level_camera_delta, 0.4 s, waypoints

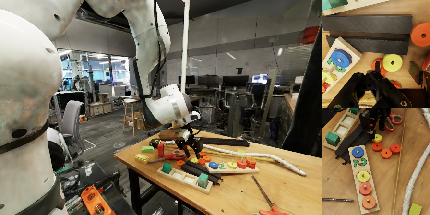R 139 363 591, 33 94 -4, -69 26 68, 48. Camera 398, -1 21 98, 100 3 0

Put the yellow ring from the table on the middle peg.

R507512502499500500499
